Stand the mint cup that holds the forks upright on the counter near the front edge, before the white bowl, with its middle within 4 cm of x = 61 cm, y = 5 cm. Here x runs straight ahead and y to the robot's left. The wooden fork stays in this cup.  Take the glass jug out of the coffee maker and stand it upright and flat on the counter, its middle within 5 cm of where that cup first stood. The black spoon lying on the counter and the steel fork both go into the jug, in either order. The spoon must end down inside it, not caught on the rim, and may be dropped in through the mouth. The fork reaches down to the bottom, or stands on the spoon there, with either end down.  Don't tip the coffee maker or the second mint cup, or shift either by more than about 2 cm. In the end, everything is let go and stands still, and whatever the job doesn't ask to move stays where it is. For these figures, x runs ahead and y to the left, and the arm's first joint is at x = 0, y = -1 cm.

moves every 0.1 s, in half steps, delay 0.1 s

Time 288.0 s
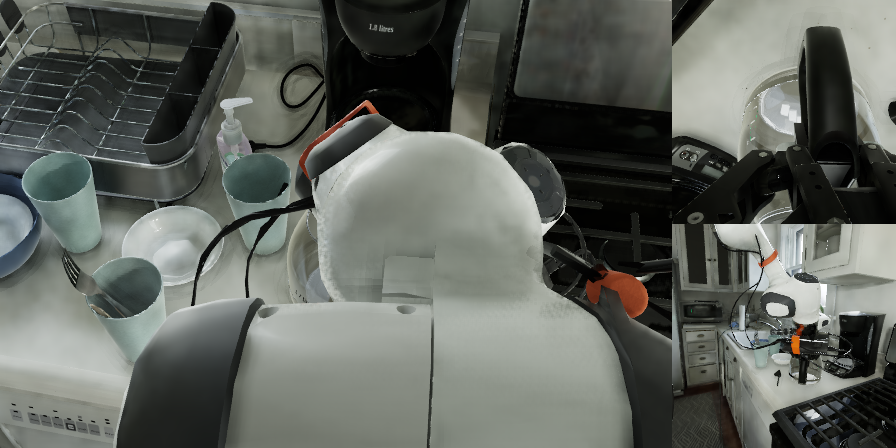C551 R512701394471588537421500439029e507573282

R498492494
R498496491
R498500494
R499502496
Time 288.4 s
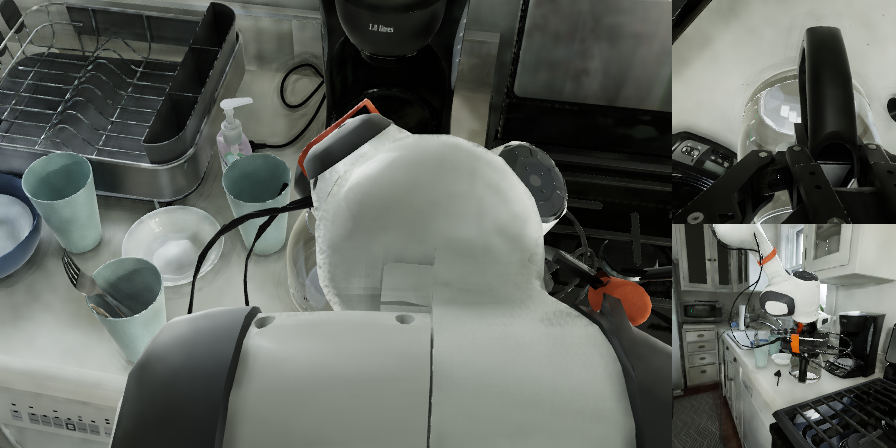C551 R512699393471588538421500439029e507572281

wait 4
R498504501
R498508501
R498514501
R498522501
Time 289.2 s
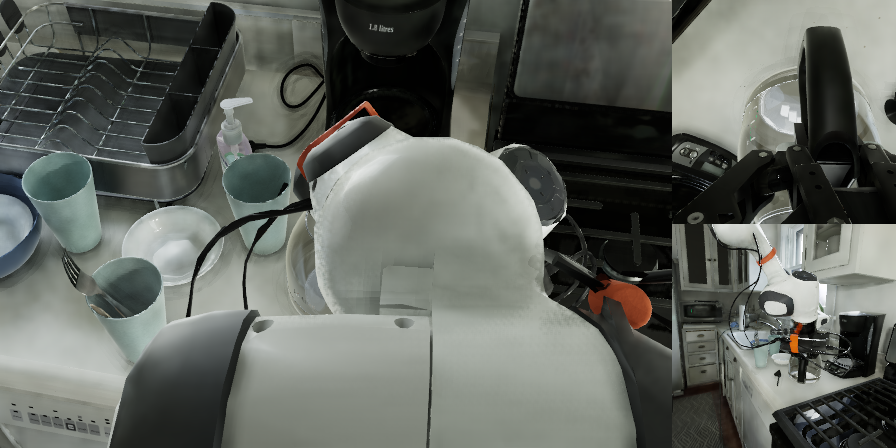C551 R511700393471588538420500439029e507572280

R500528503499502498490
R500532503
R501532504
R502530506
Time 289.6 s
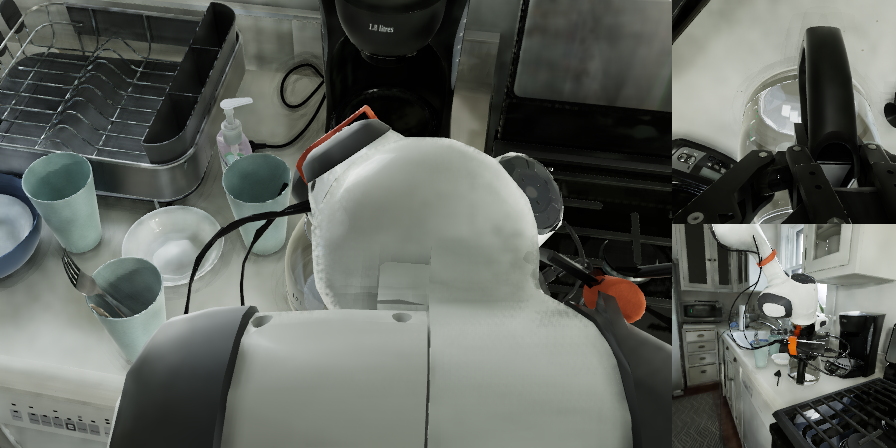C551 R511702392471588538420499440029e507572281

R502522506
R504520505
R504520505499498498526
R504520505499498498526
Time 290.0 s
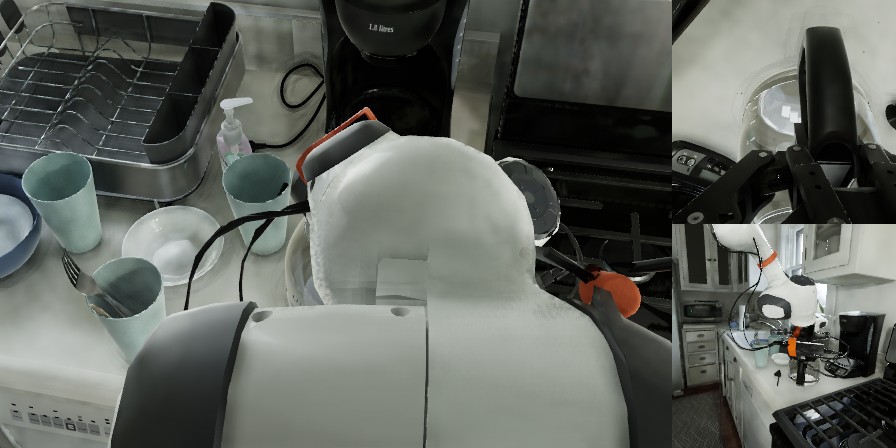C551 R511702392471588538420500440029e507573282

R504520505499500498526
R504520505497500500518
R501518504497500500508
R501514504
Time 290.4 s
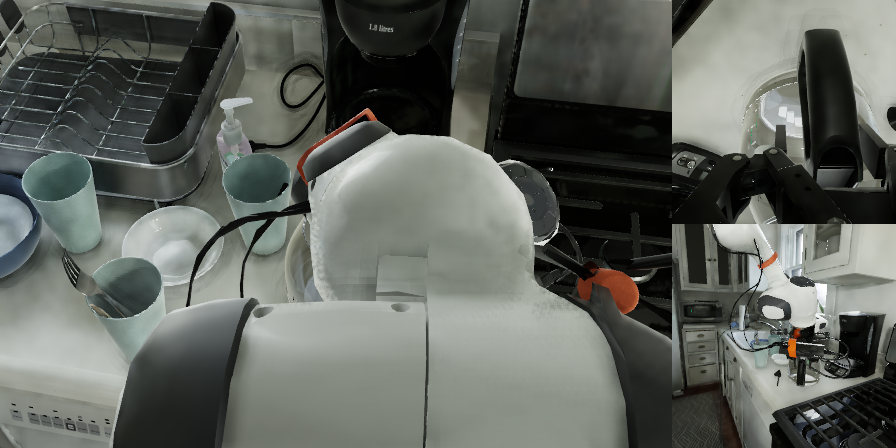C551 R511704392471588538420500440055e507573283

R501508504
hold
hold
R500496500
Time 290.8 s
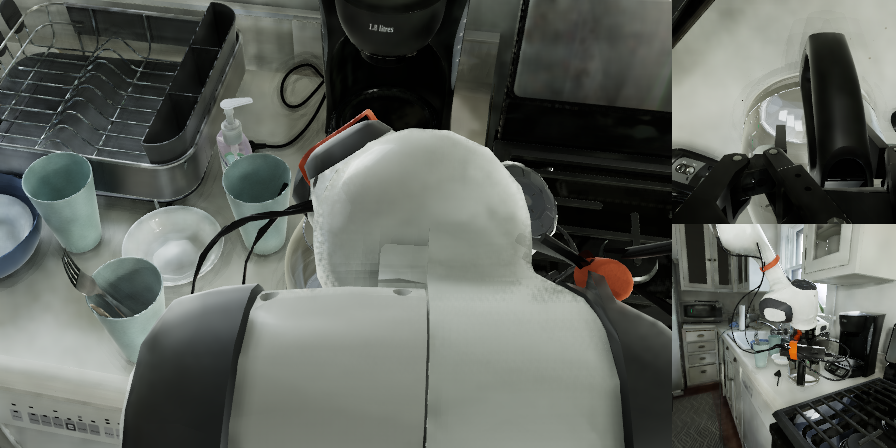C551 R511705393472588537420499440055e507574284

R500496497
R500496497
R500496497
R500496497
R500496497
R500496497
R500496497
R500496497
R500496497
hold
R499500496
R499502496
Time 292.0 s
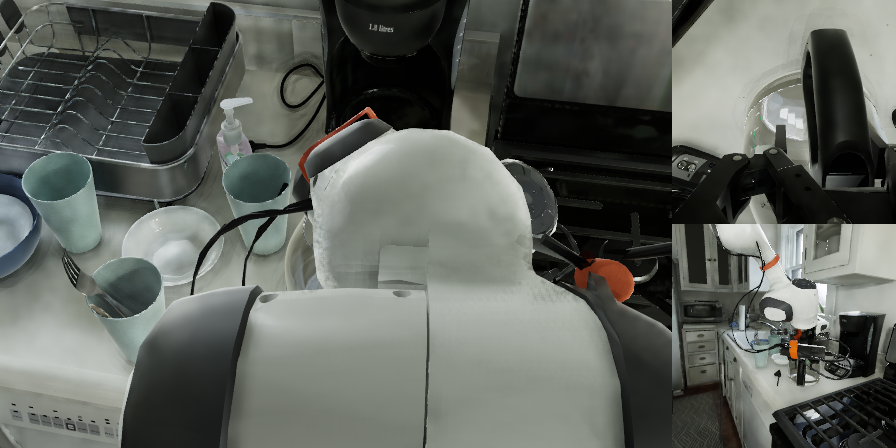C551 R511705393472588538420500440055e507574284

R500502494
R500502494
R500502494
R499502496
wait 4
R503490495
R506480492
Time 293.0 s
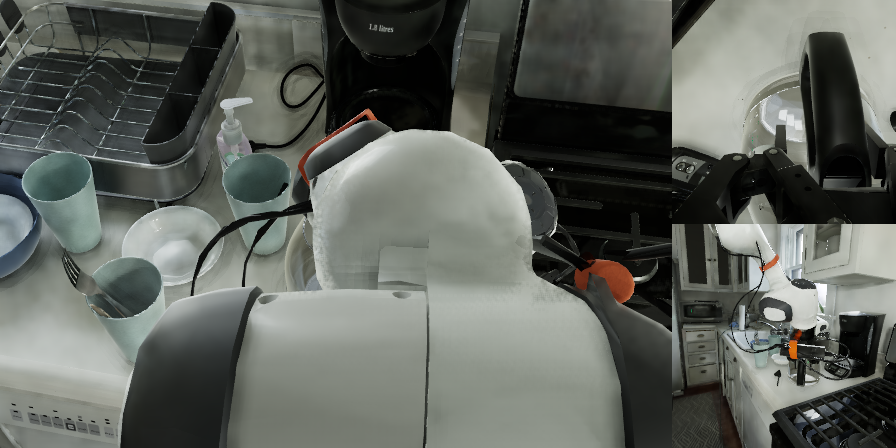C551 R511705393472588537420500440055e507573283

R515454480
R521432469
R513408453500500503500
R502394441501498504500
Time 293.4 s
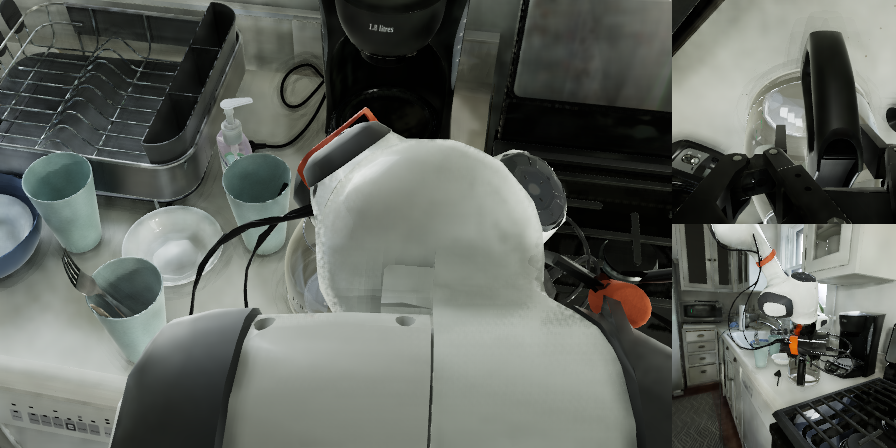C551 R514698391472589537421501439055e507571276

R471400428501494504500
R444412421502490506500
R426460427502488506492
R413500437504486505492
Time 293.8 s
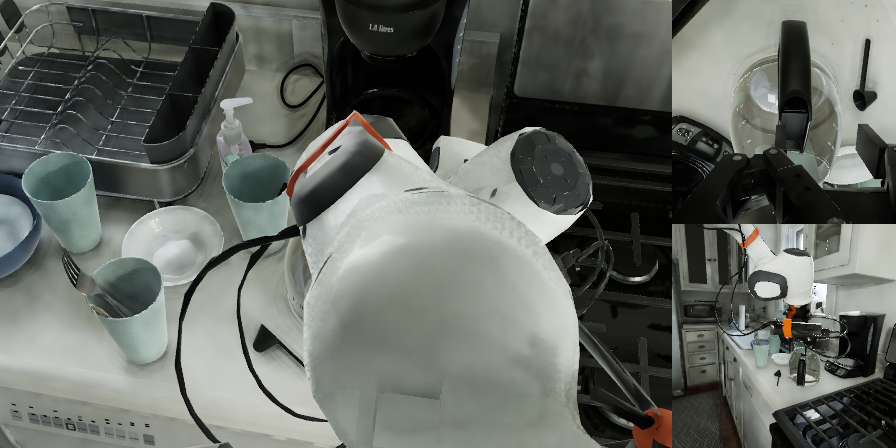C551 R509685381469587537424500435053e505567263

R414562460503488503484
R419604482504488505489
R436626499504490502480
R449636511503490500489
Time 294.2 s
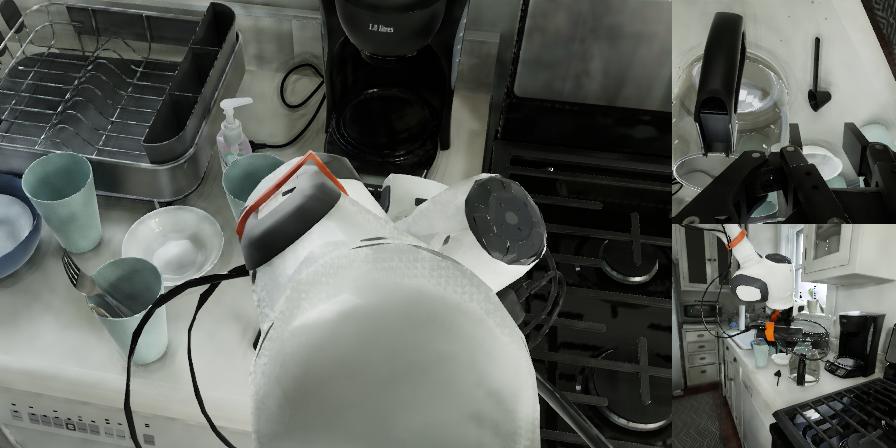C551 R495693374464586536428499430035e504567261

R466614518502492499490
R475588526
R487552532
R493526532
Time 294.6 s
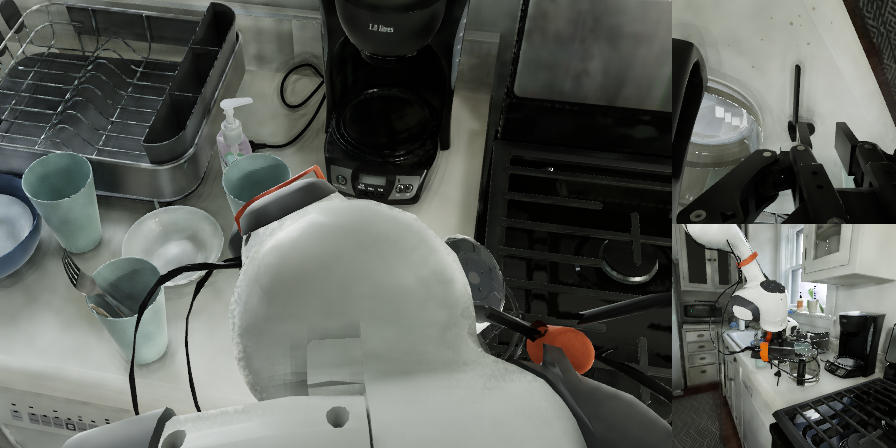C551 R491708372463587533431498427025e503569272

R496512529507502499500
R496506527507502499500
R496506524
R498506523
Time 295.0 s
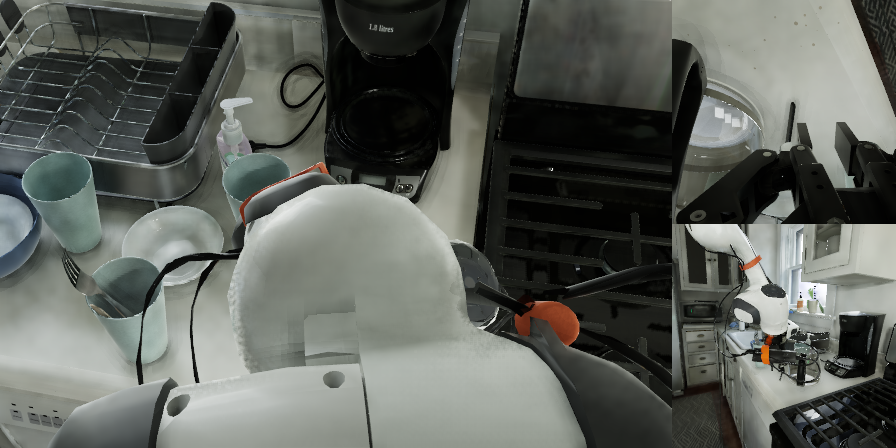C551 R491708374462586534431499427025e503570275

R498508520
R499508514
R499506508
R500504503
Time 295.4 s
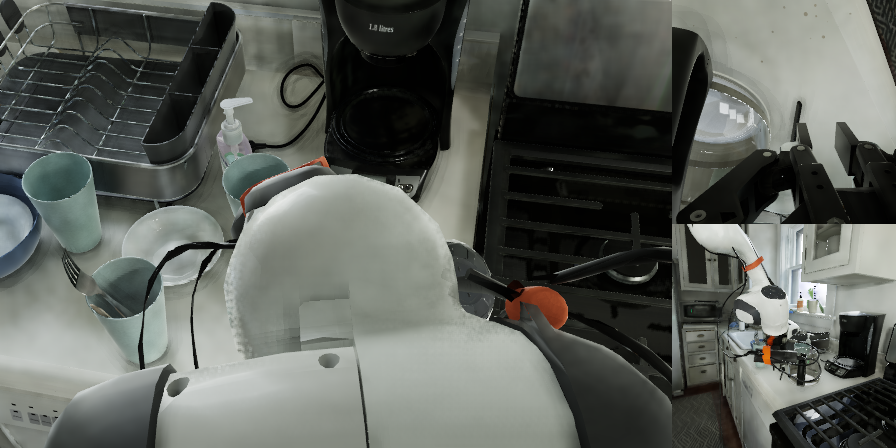C551 R490709376463586536431500428025e502571277

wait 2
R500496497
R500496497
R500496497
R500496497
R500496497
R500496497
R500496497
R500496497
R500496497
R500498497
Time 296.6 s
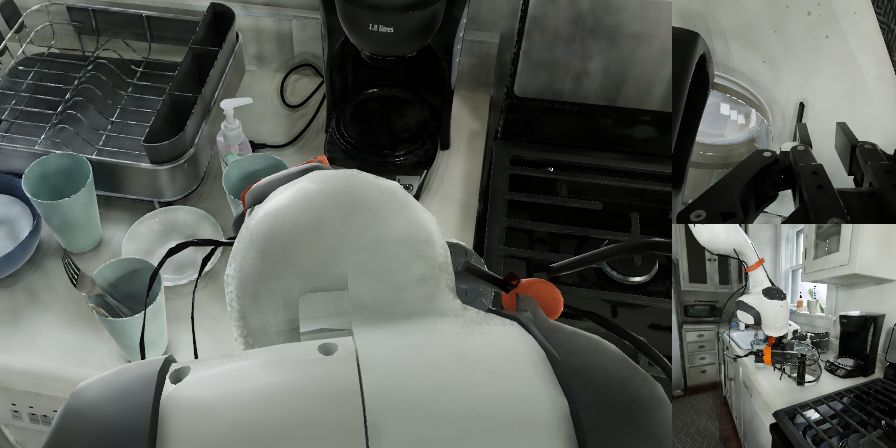C551 R490710377463586536431501428025e502571277

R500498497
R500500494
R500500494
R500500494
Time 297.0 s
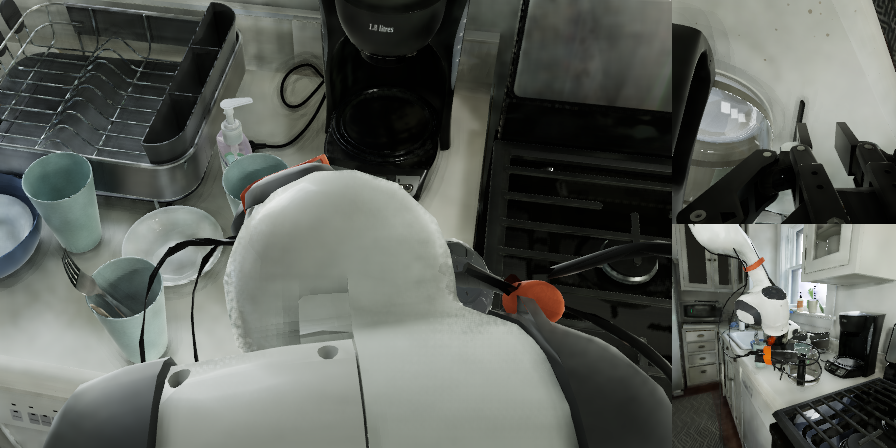C551 R490709376463586536431501428025e502571277

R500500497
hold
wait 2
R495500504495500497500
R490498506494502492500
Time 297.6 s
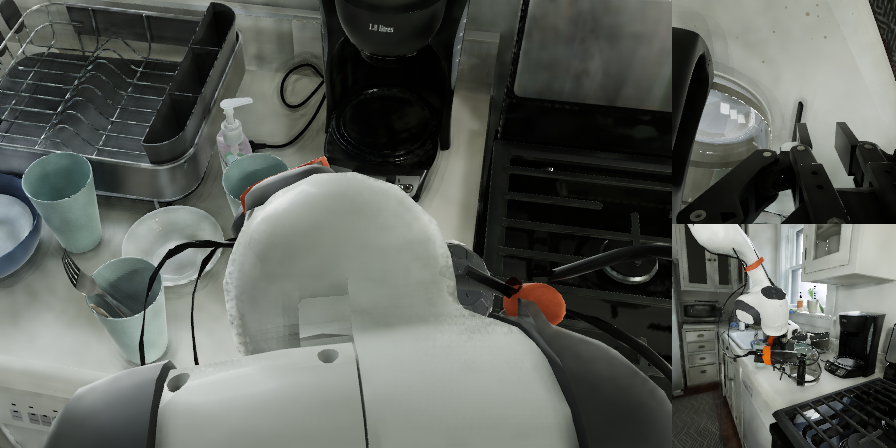C551 R490709376463586536431501428025e502571277

R483496511490502488500
R477494514487504485500
R474494516485504482500
R474494519486506480500
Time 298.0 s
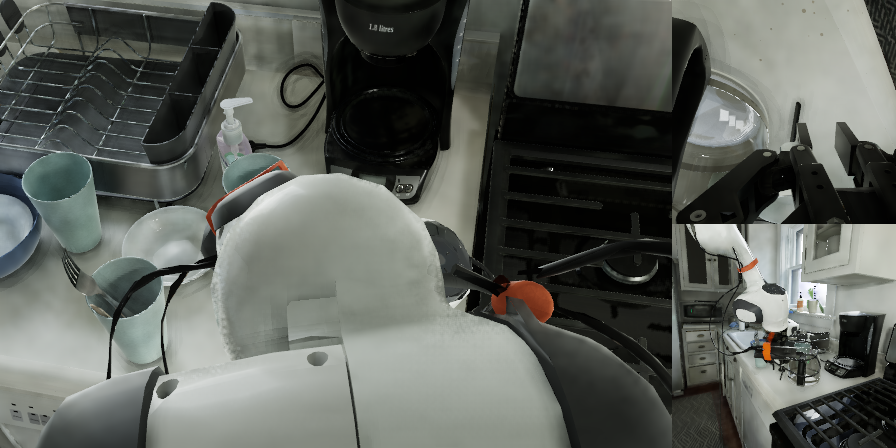C551 R488709377469590530431501428025e501571277

R474496522488506479500
R474496525488508479500
R476498528488508479500
R479498528489508478500
